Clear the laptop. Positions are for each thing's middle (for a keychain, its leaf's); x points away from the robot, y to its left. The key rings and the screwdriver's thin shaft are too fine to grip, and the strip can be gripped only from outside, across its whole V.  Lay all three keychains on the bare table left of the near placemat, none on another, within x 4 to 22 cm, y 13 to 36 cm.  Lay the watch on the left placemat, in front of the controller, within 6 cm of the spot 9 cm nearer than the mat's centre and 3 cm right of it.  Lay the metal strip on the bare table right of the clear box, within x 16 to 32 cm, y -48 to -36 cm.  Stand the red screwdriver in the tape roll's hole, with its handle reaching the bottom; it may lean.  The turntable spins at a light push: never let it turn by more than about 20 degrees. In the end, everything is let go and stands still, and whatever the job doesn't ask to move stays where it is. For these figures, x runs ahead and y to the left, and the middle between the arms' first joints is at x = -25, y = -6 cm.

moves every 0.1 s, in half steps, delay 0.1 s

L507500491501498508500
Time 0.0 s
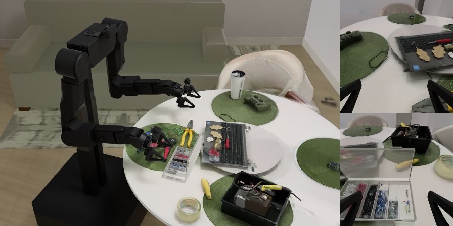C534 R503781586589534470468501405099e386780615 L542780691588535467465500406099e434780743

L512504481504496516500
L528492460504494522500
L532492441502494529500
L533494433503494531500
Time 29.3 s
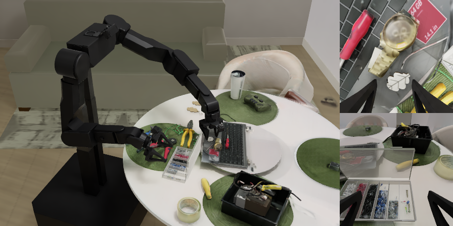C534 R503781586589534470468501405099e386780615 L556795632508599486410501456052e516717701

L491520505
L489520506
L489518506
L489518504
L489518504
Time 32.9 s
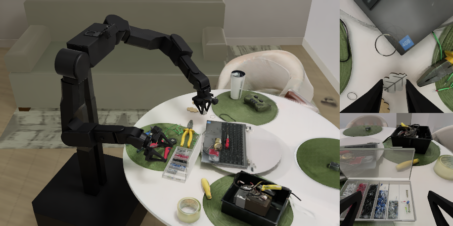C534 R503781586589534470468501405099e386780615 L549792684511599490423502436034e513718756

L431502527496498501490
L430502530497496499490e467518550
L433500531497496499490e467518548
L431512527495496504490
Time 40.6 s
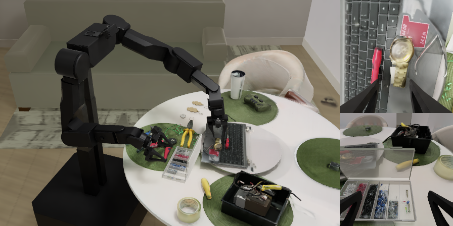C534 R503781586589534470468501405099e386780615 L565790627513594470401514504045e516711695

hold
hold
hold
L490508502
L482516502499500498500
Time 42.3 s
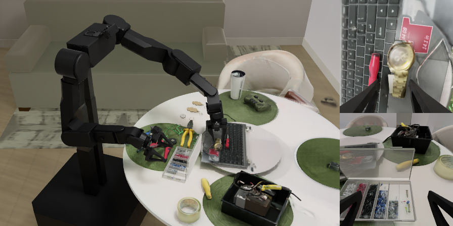C534 R503781586589534470468501405099e386780615 L565794625516593467402518504045e515713693

L495516508
L495518508
L496514506
L500508504
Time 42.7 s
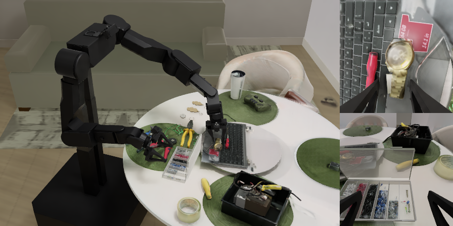C534 R503781586589534470468501405099e386780615 L565795626516593468402518503045e515713693

hold
L497500497
L497500497
L497500497
hold
L499500498498500501460
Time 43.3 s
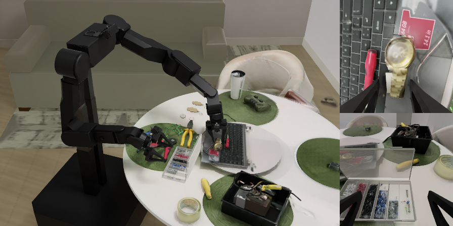C534 R503781586589534470468501405099e386780615 L565796627516594469402517503045e515714693

L499500496498502501460
L497500499500500500469
L500500500500500500469
L498500501500500500469
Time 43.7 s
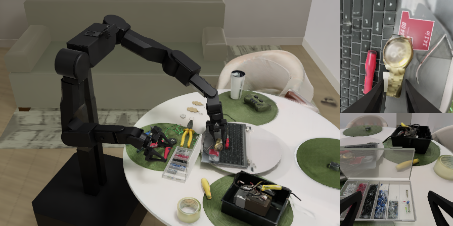C534 R503781586589534470468501405099e386780615 L565796627516593468402518503031e515714693

L510478505499500498490
L520456508498500494490
L533446533496496495490
L547440557496490495490
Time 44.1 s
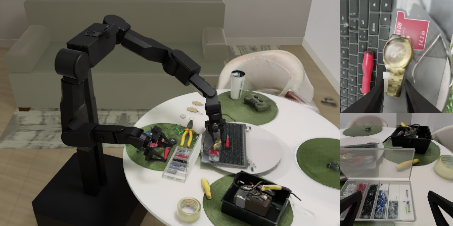C534 R503781586589534470468501405099e386780615 L564795627516594470402518505031e516713696

L554438565495488493490
L539450560493490494490
L524464555492492496490
L518476560493494498490
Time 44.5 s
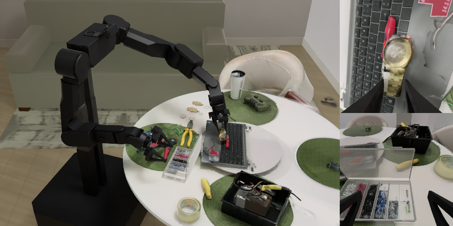C534 R503781586589534470468501405099e386780615 L571790641520594471402520497031e520712711

L519486570496490500490
L519492576496488501490
L517496575496488501490
L516494573496488501490e495514572
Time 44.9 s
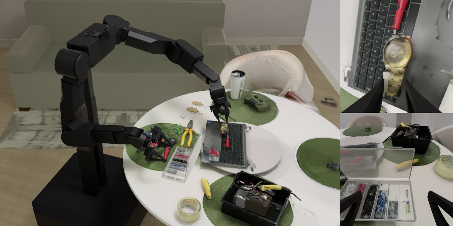C534 R503781586589534470468501405099e386780615 L574789655522593472402520491031e521712724

L518490572496490500490e492512571
L520492572496488500490
L520492578497488499490
L522488577497488499490
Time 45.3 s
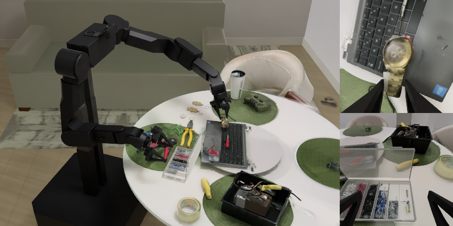C534 R503781586589534470468501405099e386780615 L576791669523594473403519485031e519714735

L522490577497488499490
L521492575496488500490
L519492576496488500490
L520492578497486499490
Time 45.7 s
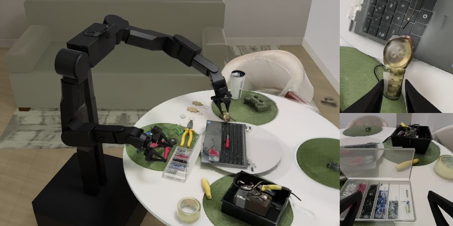C534 R503781586589534470468501405099e386780615 L579792684524594475404519478031e518714744

L520490578497486499490
L521490575496488500490
L522490577496488500490e484502544
L526492582497486499490e484504542
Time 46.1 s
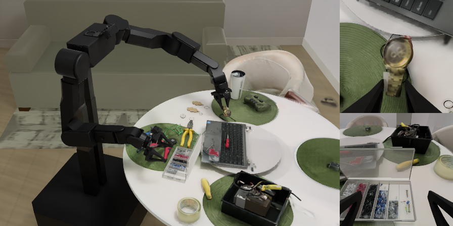C534 R503781586589534470468501405099e386780615 L581792697525594476406518472031e516713752

L528496592499482498490
L530496598501482497490
L530500593499484498490
L529510591499484498490
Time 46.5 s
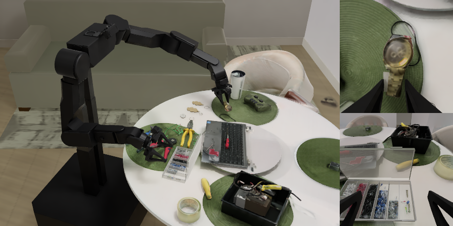C534 R503781586589534470468501405099e386780615 L583794710526594477408517466031e514714758

L525514587501482497490
L517508568502486499490
L514514550502490499490
L516520537501490497490
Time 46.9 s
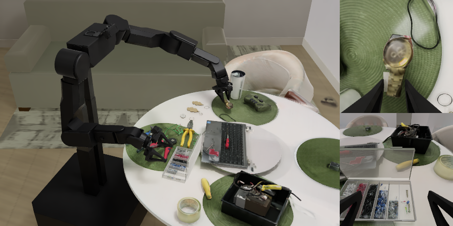C534 R503781586589534470468501405099e386780615 L586798721527594478410517460031e513715759

L512526534502490499490
L506528515500494500490
L505520509
L508512510
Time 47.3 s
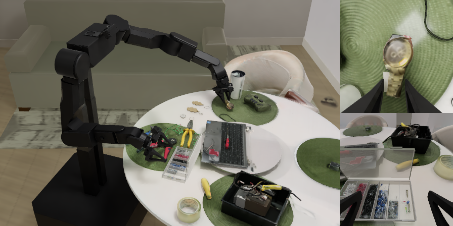C534 R503781586589534470468501405099e386780615 L587803726529593479412517456031e513716757

L508510516502494499490
L508510516502494499490
L506510511
L505506509
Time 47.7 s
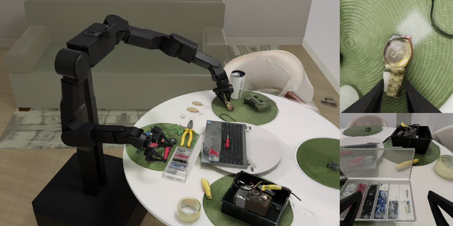C534 R503781586589534470468501405099e386780615 L588805728529593480413517454031e514717755

L506504504
L506504504
L505502502500498500517
L503498503500498500517
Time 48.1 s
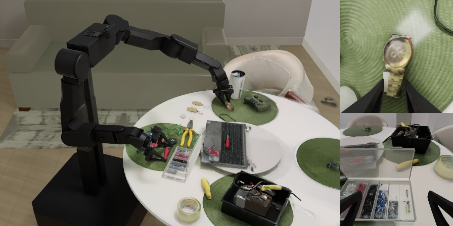C534 R503781586589534470468501405099e386780615 L588807728529594480413517454031e514718754

L506496504501498497515
L505496502
L503496503
L501496502
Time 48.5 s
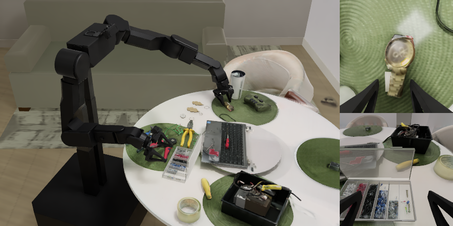C534 R503781586589534470468501405099e386780615 L588807728529594480413517454046e514718753

L503496503
L501496497
hold
hold
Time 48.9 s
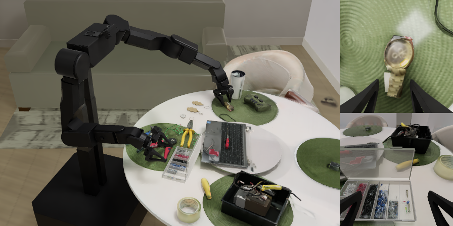C534 R503781586589534470468501405099e386780615 L588807728529594480413518454046e514718753

L501498504
L500500506
L502498506
L502498506
L501500504
L501500504
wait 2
R506494511500494506500 L506480500
R513488519499490513500 L514460497499500496500
R525468527497484516500 L514432491496500495500
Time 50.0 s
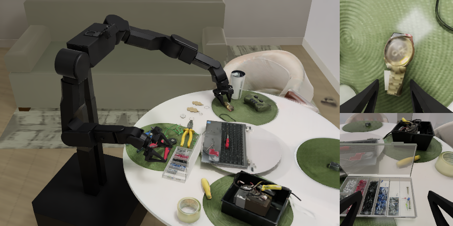C534 R503783587588540473470501405099e387780615 L588807729529594482413518454046e514717754

R533454531495480517500 L516410479494500496500
R528456524493484511500 L517414470493504494500
R527462528496482512500 L505418468494504496500
R523470534498480518500 L492420471496504500500
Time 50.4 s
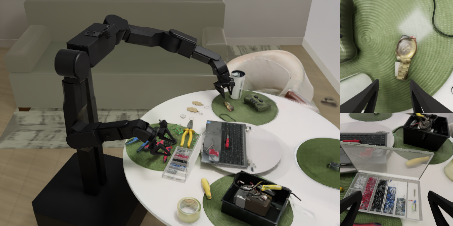C534 R508778592584552482481496402099e394779609 L588794730529594483414518452046e512712762

R527464526496484512500 L492422479497506499500
R532460529497482516500 L504446482496504495500
R534468541498476524500 L509470478494504496500
R545464537496474523500 L503488480
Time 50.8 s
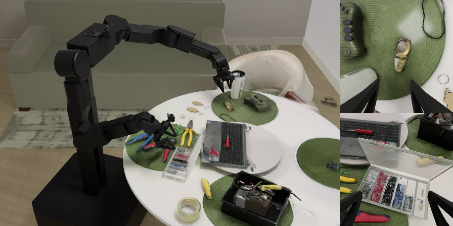C534 R512774599576565492495494400099e405777604 L587785729528594483413517453046e510709768

R547476534496476525500 L505490483
R545490530496476529500 L507490485
R547496534497476531500 L507488485
R553498534498476530476e591450458 L507488489
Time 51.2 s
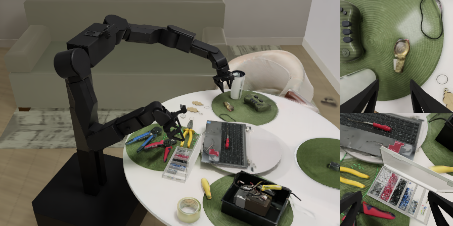C534 R520769606562578503514492401099e422772597 L586785729528594482413517454046e510709768

R556500537500476530476e591432441 L505492490
R553508529493476532488 L502498493
R553512517491478533500 L500500494
R553514517486476531500 L500500494
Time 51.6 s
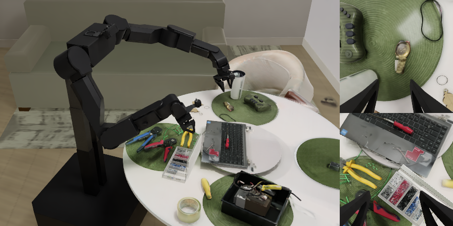C534 R530767616544589514534499406074e440758587 L587783728529594481413517454046e510708768

R553514523488476530500e595394474 L500500494
R550520526486474526500e589404497 L500500496
R553520521480472520500
R546532526482472520500
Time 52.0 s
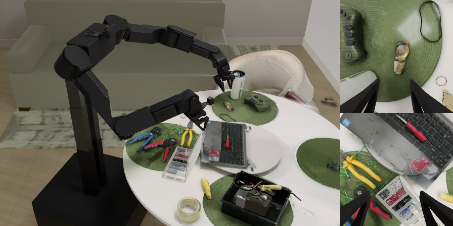C534 R540769621525596512552497415074e458738582 L587784727529594481413517454046e510709768

R538546527484472521500
R524562508486476520500e558434536
R518564491487482517500e547440530
R513556476481486513500
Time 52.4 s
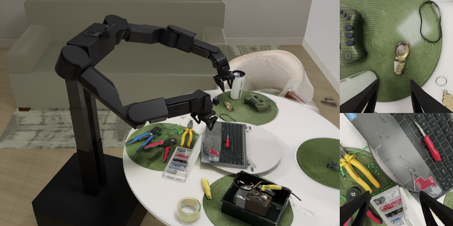C534 R547777628513599509570497429074e470727589 L587783727529594481413517454046e510709768

R507536485491496510500
R503528497492494507500
R505524496493490505500
R505524492491492505500e524470525
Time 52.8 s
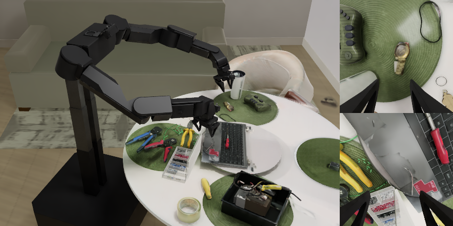C534 R548784626507600503576497435074e475722594 L587783727529594481413517454046e510709768

R505520492493496505500e522470524
R505514490491494505500
R504514494495496504500
R503516497495496504500
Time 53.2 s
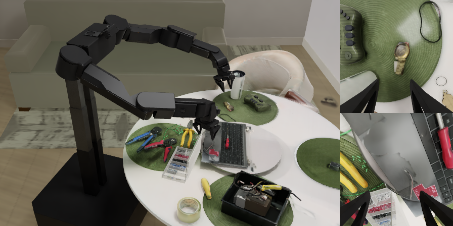C534 R549788626504600501579498439074e478718598 L587783727529594481413517454046e510709768

R502514493493494505500
R505510492494496502500
R506502493
R502500495
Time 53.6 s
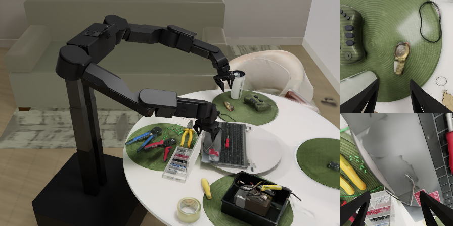C534 R549791626502600500581498442074e480717602 L587783727529594481413517454046e510709768

R502498495
R502498495
R502498495
R502498495
hold
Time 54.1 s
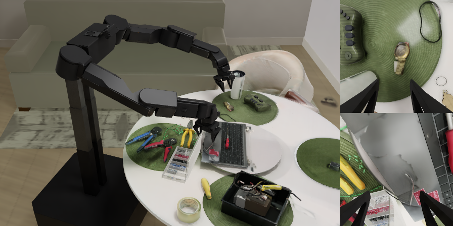C534 R549791625502600499581498441074e480717602 L587783727529594481413517454046e510709768

hold
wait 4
R499512496501494497500
R498522494503488497500
R494522489502490499500
